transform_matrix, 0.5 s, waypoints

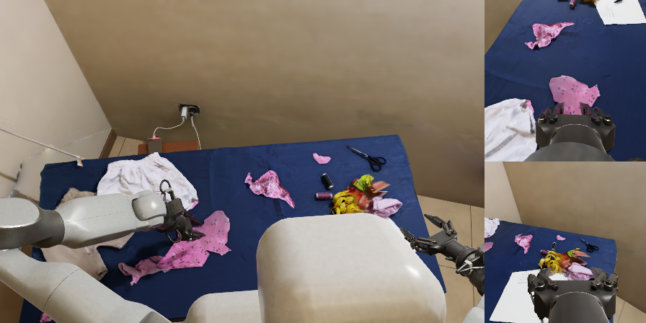R 294 -444 187, 75 33 -58, 37 -93 -4, 89. L 356 173 63, 8 -42 -90, -96 -27 4, 38. Camera -8 54 1264, 44 -2 -90, -7 -100 -1
right matrix: 0.550 0.373 0.747 0.294 0.186 -0.927 0.326 -0.444 0.814 -0.041 -0.579 0.187; gripper: 0.089
left matrix: 0.255 -0.963 0.084 0.356 -0.866 -0.266 -0.423 0.173 0.430 0.036 -0.902 0.063; gripper: 0.038

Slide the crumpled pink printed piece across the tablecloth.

left matrix: -0.293 -0.953 -0.076 0.442 -0.845 0.296 -0.446 0.022 0.448 -0.067 -0.892 0.061
